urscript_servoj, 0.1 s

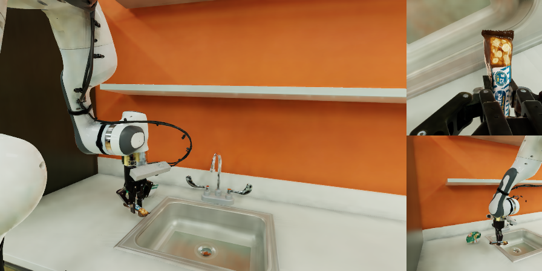R joints 15 15 -7 -140 4 155 -64, 484 67 170, 0 -1 -100, -92 39 -1, 22. Camera -97 -334 550, 95 26 -16, 27 -96 4
servoj([0.2702, 0.2532, -0.1225, -2.4428, 0.0644, 2.7041, -1.1179])
rq_move(191)

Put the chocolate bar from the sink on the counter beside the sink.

servoj([0.3269, 0.2626, -0.0957, -2.4178, 0.0575, 2.6789, -1.0226])
rq_move(255)
